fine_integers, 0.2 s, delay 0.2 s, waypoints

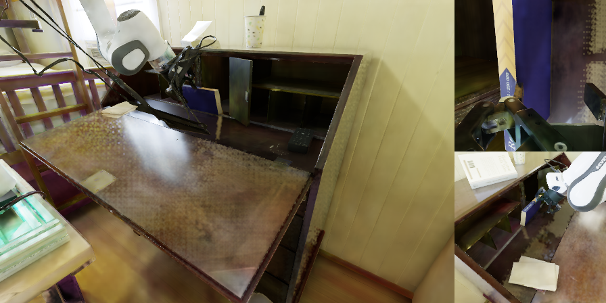R 655 -58 77, 63 -1 -77, -77 2 -63, 67. Camera -6 -693 294, 73 50 -47, 56 -83 0
65503,-5844,7746,-17982,18519,-6564,6736

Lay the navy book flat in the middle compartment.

65962,-6315,6290,-18041,18275,-6599,6723
